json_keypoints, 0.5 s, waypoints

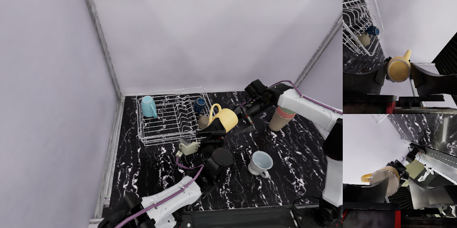R 301 30 242, -30 85 -43, -60 -51 -61, 63. L 280 109 273, 100 4 -3, 3 -1 100, 72. Camera -115 290 836, 64 -3 -77, -5 -100 0
{"right": {"points": [337.1, -72.8, 292.9, 326.2, 50.9, 267.0, 276.8, 8.4, 216.3]}, "left": {"points": [160.6, 105.0, 276.2, 281.7, 109.0, 319.2, 279.3, 109.6, 227.1]}}

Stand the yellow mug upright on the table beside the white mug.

{"right": {"points": [334.1, -72.1, 297.9, 323.0, 51.8, 272.8, 274.1, 9.4, 221.4]}, "left": {"points": [160.6, 105.1, 276.1, 281.1, 109.2, 298.6, 279.8, 109.4, 247.7]}}
